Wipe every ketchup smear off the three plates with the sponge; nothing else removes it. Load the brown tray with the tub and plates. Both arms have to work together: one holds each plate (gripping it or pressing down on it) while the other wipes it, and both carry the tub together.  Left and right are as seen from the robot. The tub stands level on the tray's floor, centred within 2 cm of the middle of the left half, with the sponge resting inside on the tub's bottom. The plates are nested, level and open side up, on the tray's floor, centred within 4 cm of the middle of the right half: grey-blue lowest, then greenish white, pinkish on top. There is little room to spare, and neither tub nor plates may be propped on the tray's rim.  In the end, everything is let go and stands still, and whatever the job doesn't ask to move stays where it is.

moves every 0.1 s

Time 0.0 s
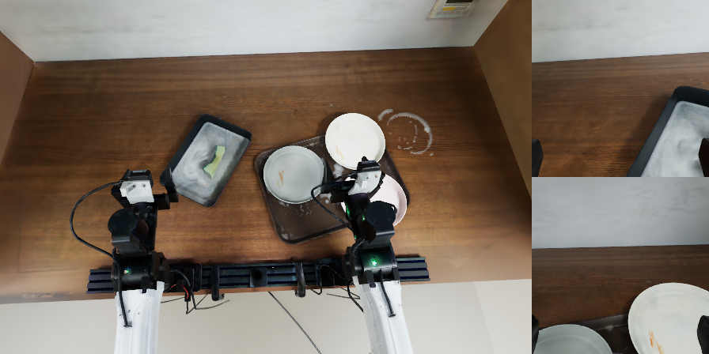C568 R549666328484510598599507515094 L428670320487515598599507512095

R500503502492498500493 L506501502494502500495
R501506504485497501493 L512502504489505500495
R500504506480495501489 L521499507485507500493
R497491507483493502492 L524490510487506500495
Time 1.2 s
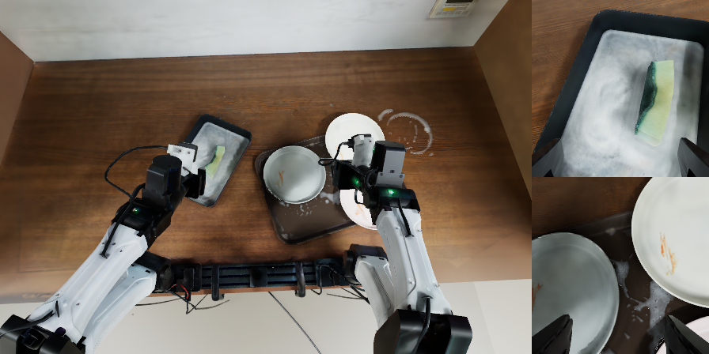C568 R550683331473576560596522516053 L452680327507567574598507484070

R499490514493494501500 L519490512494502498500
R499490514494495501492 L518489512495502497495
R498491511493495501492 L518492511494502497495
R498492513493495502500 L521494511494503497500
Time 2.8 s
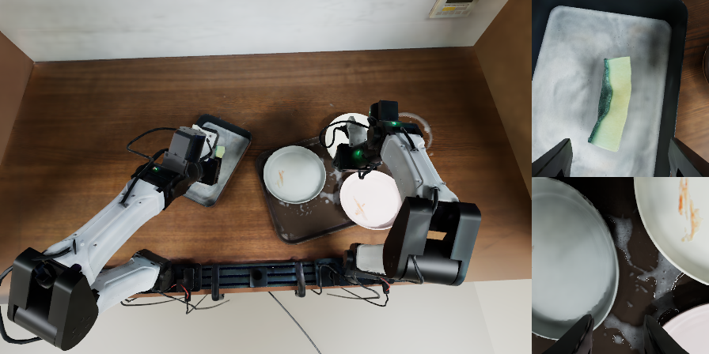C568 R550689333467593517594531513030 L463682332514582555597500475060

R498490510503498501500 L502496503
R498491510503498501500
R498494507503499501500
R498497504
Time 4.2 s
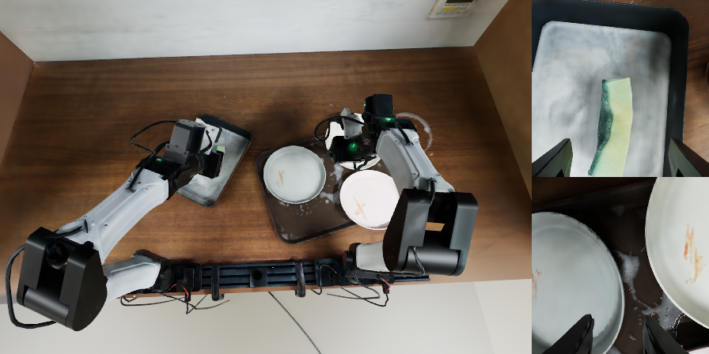C568 R547690341466591523593530519030 L464685339518581555595500469060

R495529487493503501500 L501523510500510501500
R495527486494503501500 L499528501498510501500
R496526488495502501500 L499529498499509501500
R495528486494502500500 L497535495497508501500
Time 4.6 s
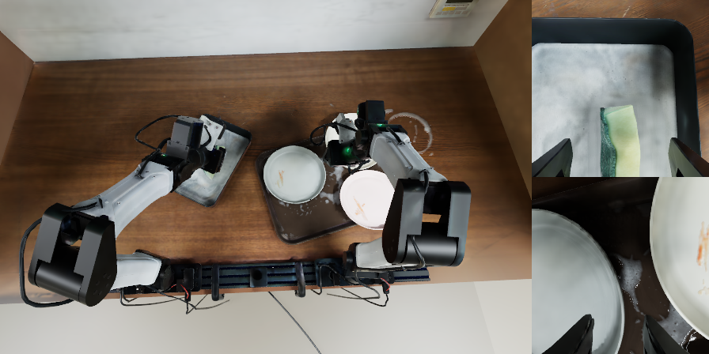C568 R545696341465591523593531519030 L465691344524580556592501460060

R496527485494502500500 L496536490495506501500
R497523486495502500500 L496530490496504501500
R499521486495503500500 L496526490496502501500
R499519486494502500500 L496524490496501501500
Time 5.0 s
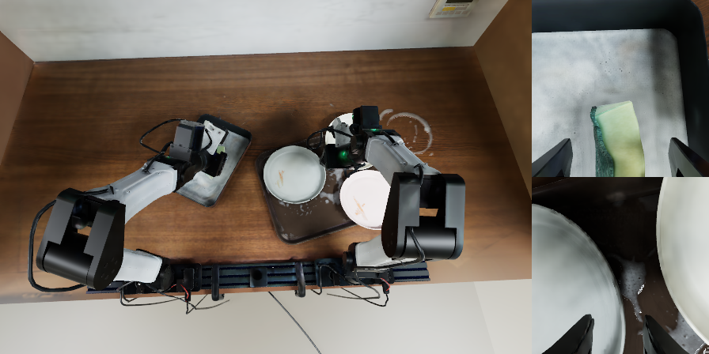C568 R544700340465591522593531519030 L465697344526580554590501456060

R499516486494502500500 L495520489497500501500
R499515487495502500500 L494519489497500501500
R499515487496502500500 L495519489497500500500
R500516486495502500500 L495521490496500501500
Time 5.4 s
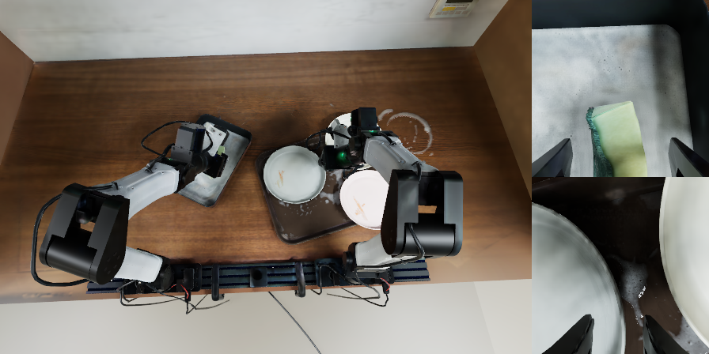C568 R543702340465591522593532519030 L465699345526580554590501456060

R500515486495502499500 L494520488496499501500
R500513487495502499500 L494518489496499501500
R501511487495502499500 L494515489497499500500
R502511487495502499500 L494514490497499500500
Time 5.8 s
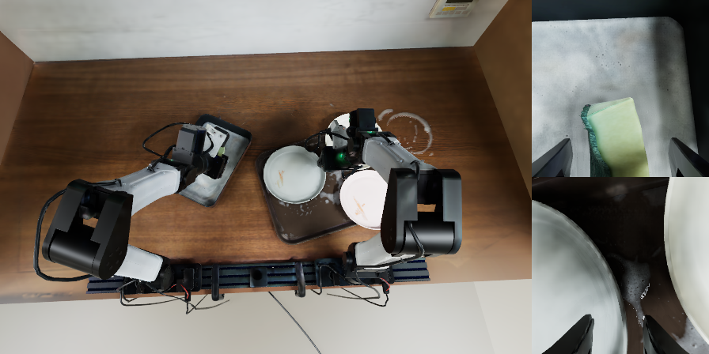C568 R543703340465591521593532519030 L465701344526580554590501456060

R502511487496502499500 L494513489497499501500
R502511487496502499500 L494513489497499501500
R502508490496502499500 L494512489497499501500
R502504495498502499494 L494512489497499501494
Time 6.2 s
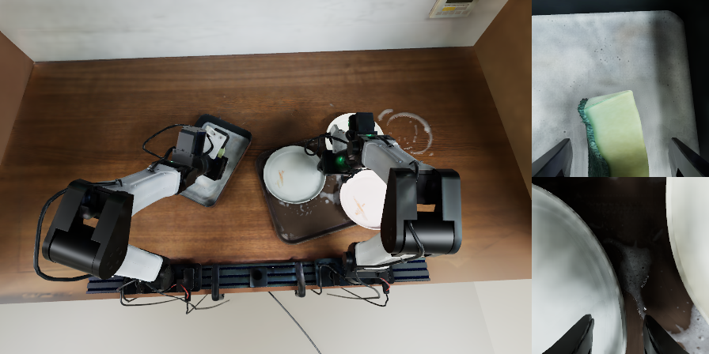C568 R543705338465592519593532516029 L465702343526581553590500456058

R502502498499501499494 L495509492497499500494
R502502498499500499489 L497505496499500500489
R501501499500500500489 L499502499499500500489
R501501499500500500489 L500502499499500500489
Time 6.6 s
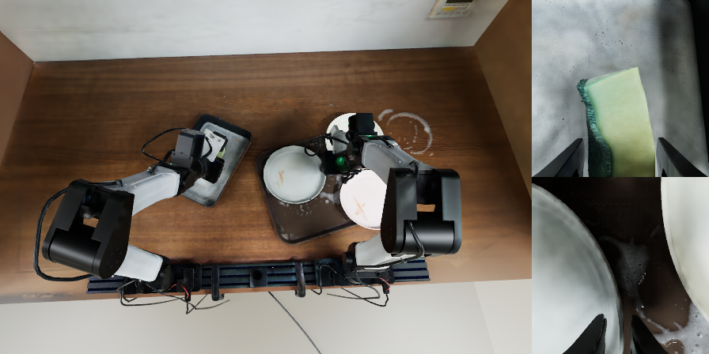C568 R543705337465592519593532515014 L464704342525582552590500457043

R500501499500500500492 L500501499500500500489
R500500501500500500493 L500500500500500500489
R501500501500500500495 L500500500500500500489
R500499501 L501499500500500500489
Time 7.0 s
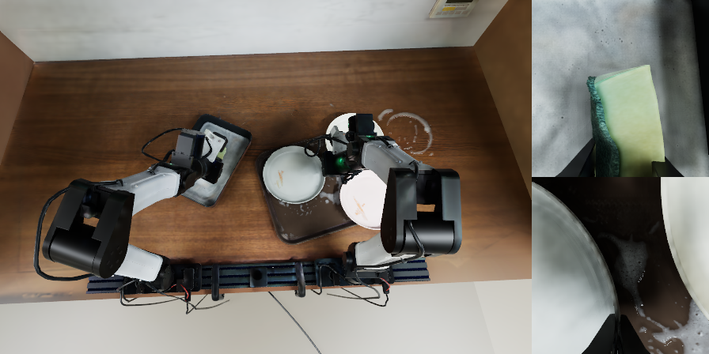C568 R543705337466592518594532515003 L464704342525582552590500457027

L501499500500500500489
L500499500500500500489
R500499501500500500504 L500499500500500500489
L501499500500500500490
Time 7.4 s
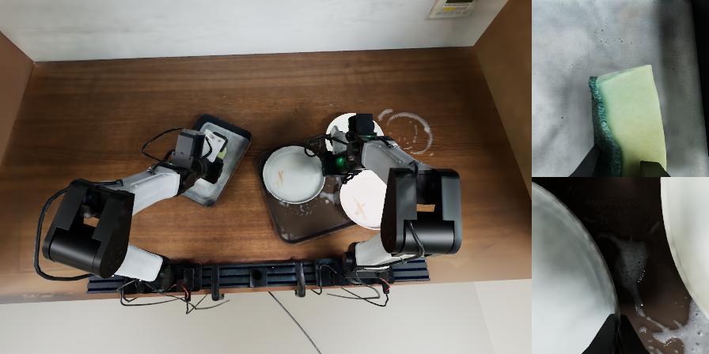C568 R543705337466592518594532515003 L464704342525582552590500457019

L500499500500500500490
L500499500500500500494
L500499500500500500494
L501499500500500500494
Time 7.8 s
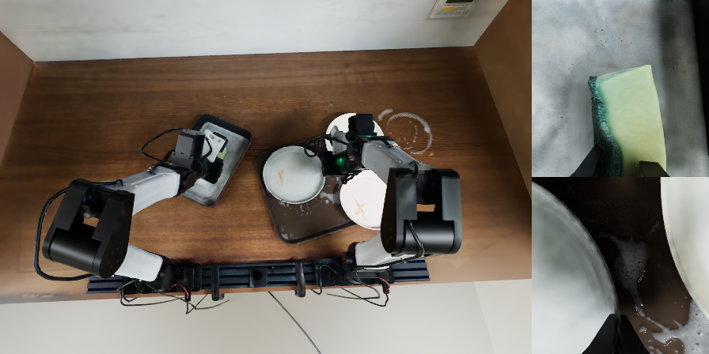C568 R543705337466592518594532515003 L464704342525582551590500457018

L500499501500500500504
hold
hold
L501499501
L501499501
L501499501
L501499501
hold
L501499501
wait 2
L500499501
L500489501
L500479501
L501461503
L502446507505500499500
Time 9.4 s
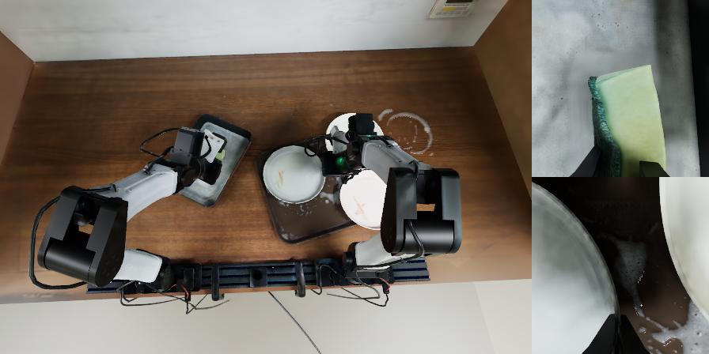C568 R544705337466592518594532515003 L463700339523586546590499457018

L513440501507504498500
L523443490507508497500
L530461479505510498500
L533474476505509498500
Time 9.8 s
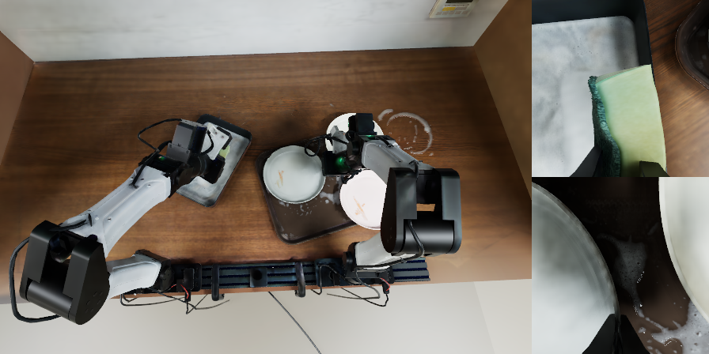C568 R544705337466592518594532515003 L470686334529584546586499448018

L531482476503507498500
L527489473502505499500
L525494471502504500500
L523498470501504500500
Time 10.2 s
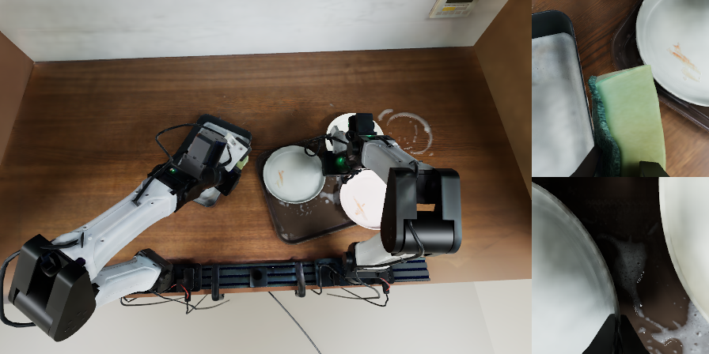C568 R544705337466592518594532515003 L482682325536582545579499438018

L520504468500504501500
L517506470499503502500
L514506474500502502500
L511505480500500501500
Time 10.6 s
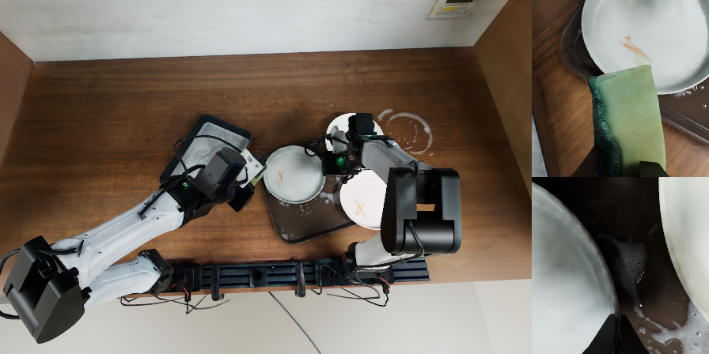C568 R544705337466592518594532515003 L491682315540582541573499432018

L504505487
L502504490501499501500
L501505490
L502504490501501501500
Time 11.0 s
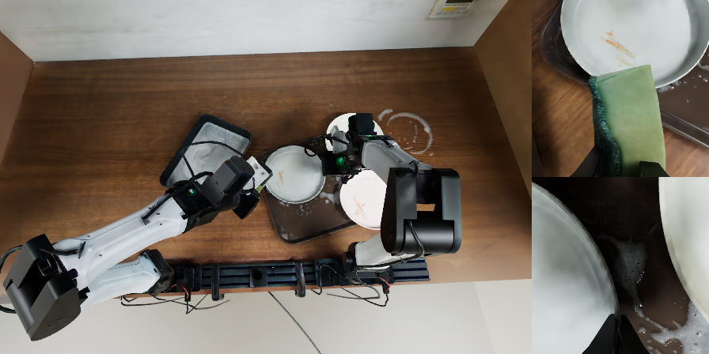C568 R544705337466592518594532515003 L494683311540583539572499430018

L502504492
L501503493501500501500
L501503493501500501500
L502504493501501500500
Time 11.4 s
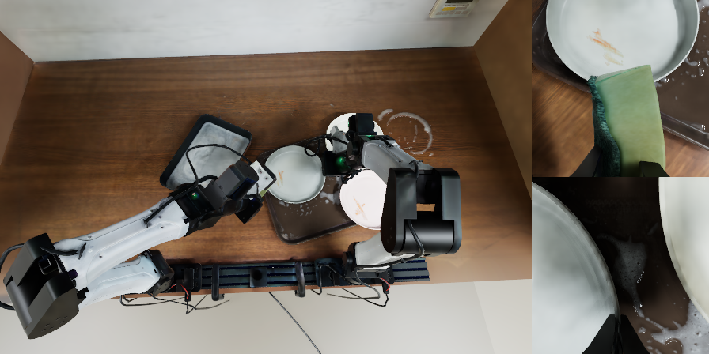C568 R544705337466592518594532515003 L496683309541583538570499428018

L501504494
L499504496
L498504497
L497503499
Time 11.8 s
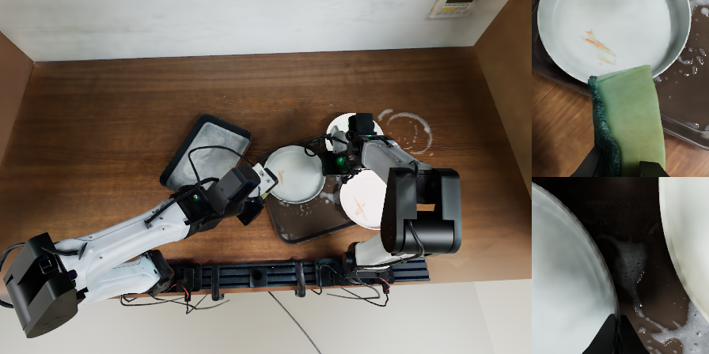C568 R544705337466592518594532515003 L497683308542583537569498427018

L496503499
L496503500
L496503500
L497502500
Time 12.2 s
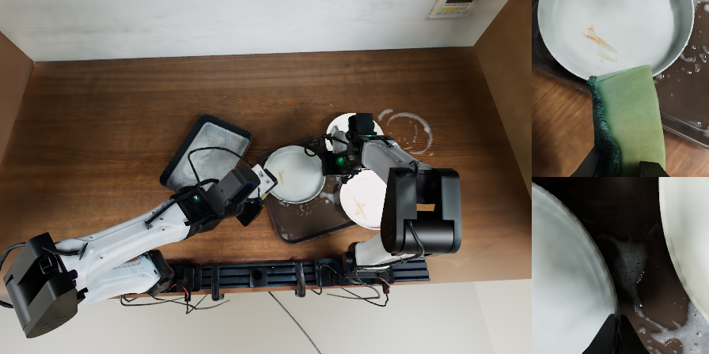C568 R544705337466592518594532515003 L496684307541583538569499428018

hold
hold
hold
hold
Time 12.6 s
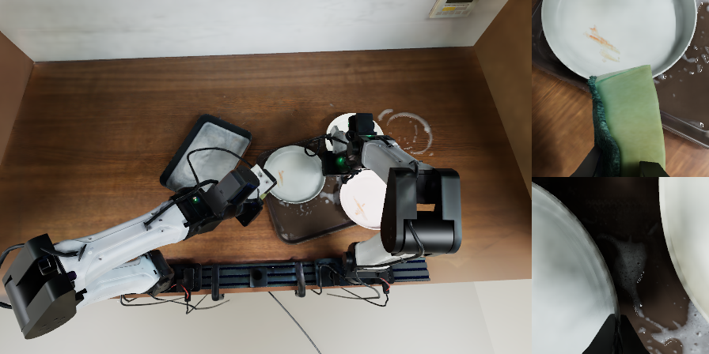C568 R544705337466592518594532515003 L496684308541583539570499429018

hold
L507502509
L514503519
L521508528500501500500
L527506536
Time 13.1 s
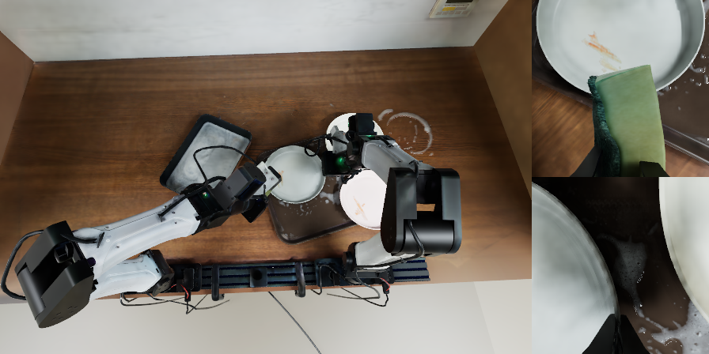C568 R544705337466592518594532515002 L500688312540583539571500429018

L527501536
L527503536502502499500
L528506537501502498500
L526507535
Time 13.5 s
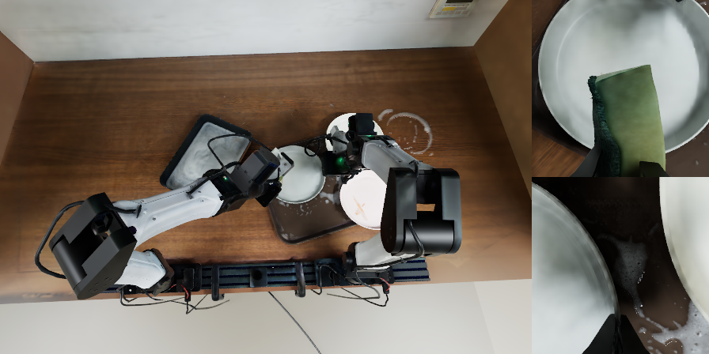C568 R544705337466592518594532515002 L507691323540582541571500430018

L524513534500502498500
L523515531501503498500
L520516528501503499500
L515517521500503499500
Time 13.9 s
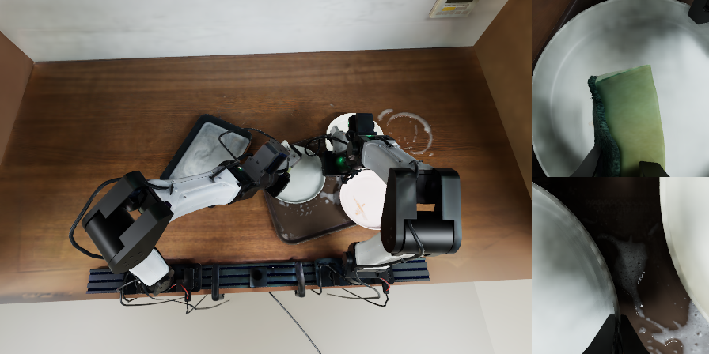C568 R544705337466592518594532515002 L513697331541581542571501430018

L512515517500503499500
L509514513
L507512511
L506510510
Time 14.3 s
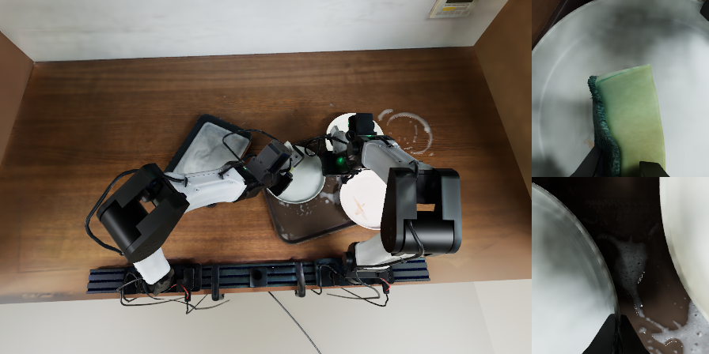C568 R544705337466592518594532515002 L515701333541581542571501429018

L505510508
L503511507
L502512506
L501514504
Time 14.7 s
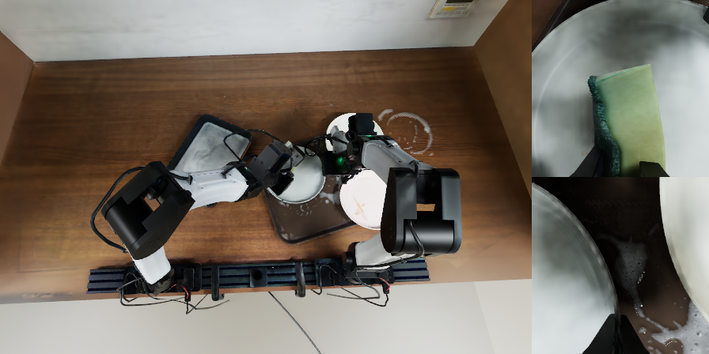C568 R544705337466592518594532515002 L516702334542580543571501429018

L500515503
L499514502498502501500
L498513501497502502500
L497513501497502502500
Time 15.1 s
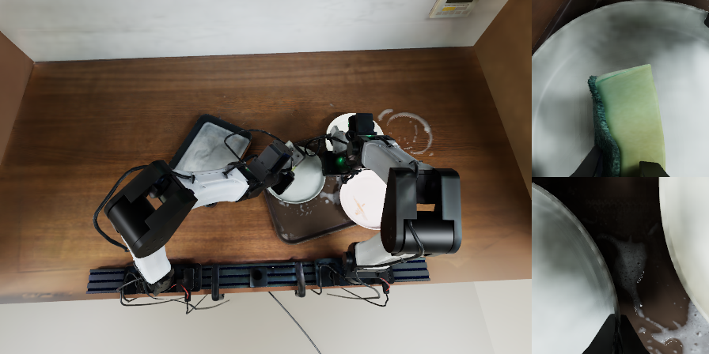C568 R544705337466592518594532515002 L517703334543579544571501429018

L497513501497502502500
L497513501497502502500
L497512501497502502500
L497511501497502502500
L497509501
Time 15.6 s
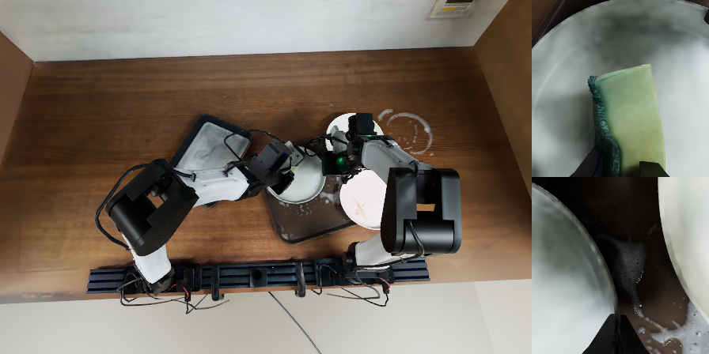C568 R544705337466592518594531515002 L517704335545579542570499428018

L497508501
L497507500
L496507500
L496507500
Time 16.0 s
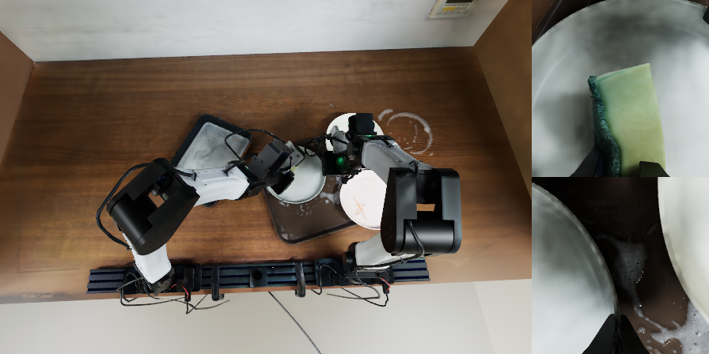C568 R544705337466592518594531515002 L517704335545579541569499427018

L496507500
L496507501
L496507500
L496507500
L496507500
L496507500
L496507500
L493502512
L490499524
L490499527
L490500525501498502500
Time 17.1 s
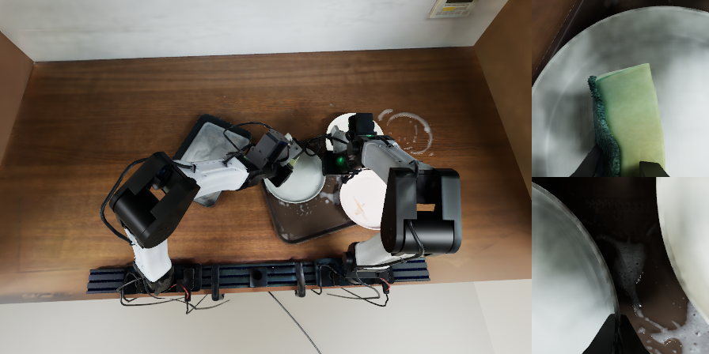C568 R544705337466592518594532514002 L516704340546580538568496427018

L491501509502498502500
L492501496502498502500
L494502483502497502500
L497501472502497502500
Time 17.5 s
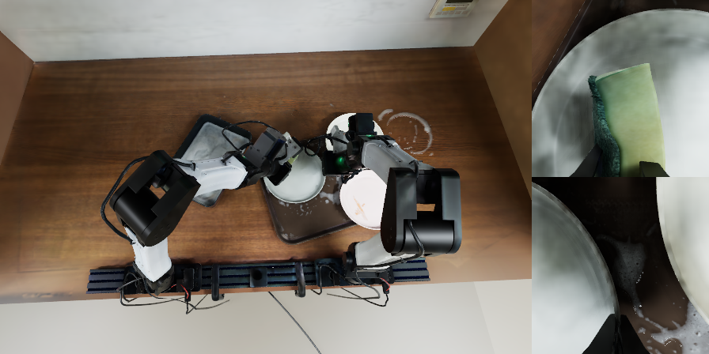C568 R544705337466592518594532515002 L515704340546579540568498426018

L502501467501496503500
L510501464499497502500
L514501468497498501500
L516500469496500499500
